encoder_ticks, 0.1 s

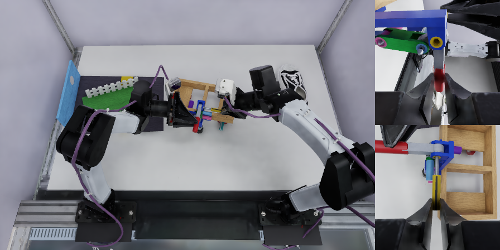R joints 23 82 63 -29 -38 -46, 304 -89 177, 25 77 -59, 97 -19 17, 11. L joints -23 104 46 45 68 -75, 271 12 165, -2 -99 -10, -6 -10 99, 16. Camera -181 12 955, 48 2 -88, 1 -100 -2
2306,2976,2762,1715,1620,1520,11,1787,3232,2570,2564,2824,1194,16

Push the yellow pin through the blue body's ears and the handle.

2305,2976,2764,1704,1619,1519,0,1793,3295,2551,2777,2857,1023,0
